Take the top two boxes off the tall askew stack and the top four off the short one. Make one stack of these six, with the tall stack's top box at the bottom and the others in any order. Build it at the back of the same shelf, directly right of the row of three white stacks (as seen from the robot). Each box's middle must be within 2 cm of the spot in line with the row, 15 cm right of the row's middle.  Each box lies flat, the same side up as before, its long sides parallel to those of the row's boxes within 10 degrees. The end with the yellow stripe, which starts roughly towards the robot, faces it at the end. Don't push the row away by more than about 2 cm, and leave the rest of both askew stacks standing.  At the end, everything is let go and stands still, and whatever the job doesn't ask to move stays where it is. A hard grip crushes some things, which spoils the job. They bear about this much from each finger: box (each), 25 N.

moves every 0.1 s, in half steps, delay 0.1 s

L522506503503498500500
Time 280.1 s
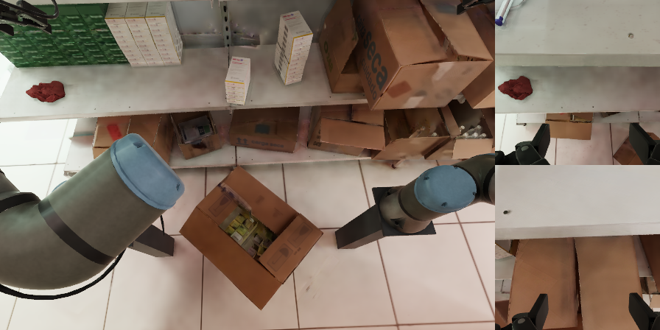C565 R632608403496587549600501506088 L365610387498588548600499506087

L545514510506498502500
L584526516510494503500
L605534521512494504500
L628540524515492503500
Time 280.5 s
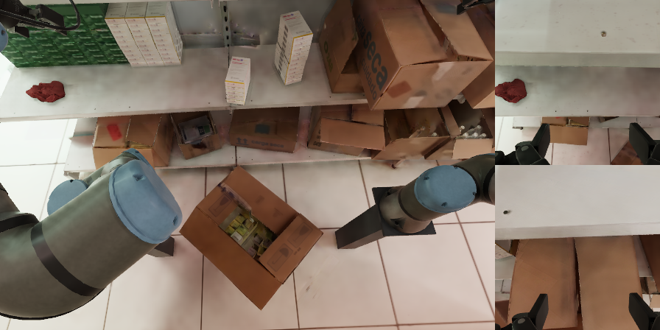C565 R632608403496587549600501506088 L375613389496586552600499508087

L629540525517492504500
L635540524517490504500
L632542525515490503500
L634542526515492503500
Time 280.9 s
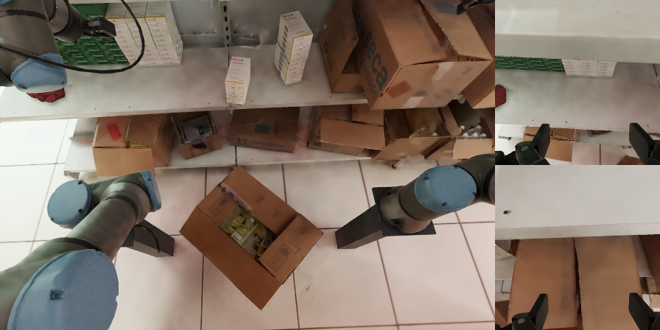C565 R632608403496587549600501506088 L403622394490579561599501515087

L631544526517492504500
L634544526517492504500
L632544525515492503500
L634542526515492503500
